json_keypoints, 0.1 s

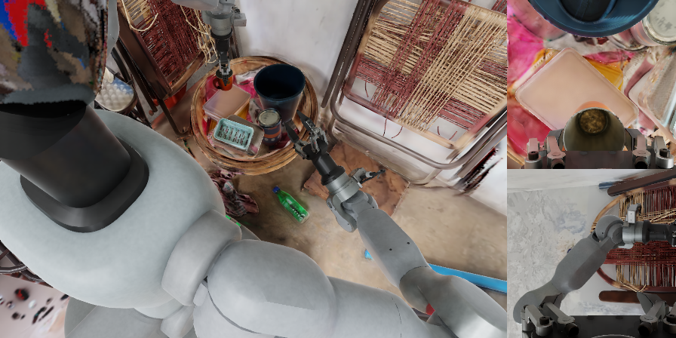R 434 -27 519, 22 89 40, 9 39 -92, 86. L 586 349 340, -7 0 -100, -69 -72 5, 63. Camera -28 -249 1122, 40 30 -86, 60 -80 0
{"right": {"points": [407.3, -133.8, 471.2, 429.0, -47.2, 567.4, 438.3, -6.3, 469.9]}, "left": {"points": [594.4, 349.6, 459.3, 557.7, 319.3, 341.6, 614.9, 379.4, 337.6]}}

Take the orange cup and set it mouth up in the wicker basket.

{"right": {"points": [407.2, -133.5, 471.6, 429.0, -47.3, 568.4, 438.7, -5.9, 470.2]}, "left": {"points": [599.8, 352.2, 434.1, 578.6, 340.2, 314.8, 607.4, 370.5, 313.9]}}
